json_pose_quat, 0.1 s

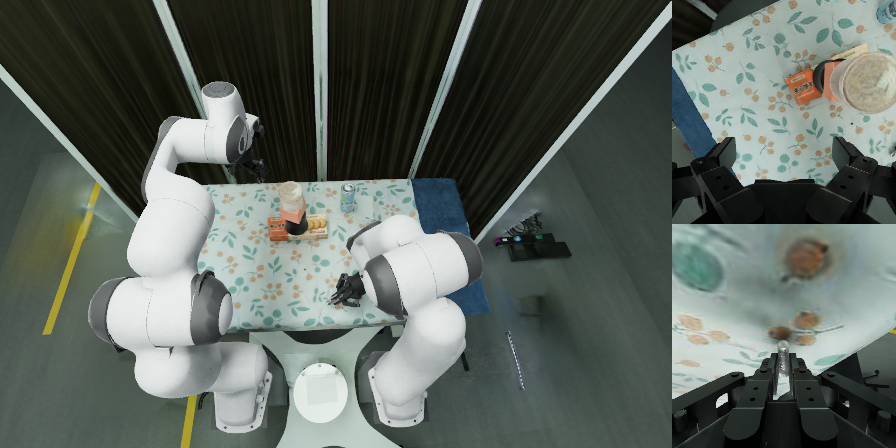R 245 -59 31, -22 67 -71, -95 -32 -1, 10. L 531 212 372, 1 2 -100, -36 -93 -2, 85. Camera -106 -23 1238, 47 -3 -88, -3 -100 2
{"right": {"position": [0.245, -0.059, 0.031], "rotation": [0.225, -0.753, 0.536, 0.309], "gripper": 0.010}, "left": {"position": [0.531, 0.212, 0.372], "rotation": [0.010, -0.983, 0.181, -0.003], "gripper": 0.085}}

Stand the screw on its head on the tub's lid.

{"right": {"position": [0.246, -0.057, 0.060], "rotation": [0.229, -0.756, 0.534, 0.301], "gripper": 0.000}, "left": {"position": [0.524, 0.245, 0.387], "rotation": [0.002, -0.984, 0.180, 0.001]}}
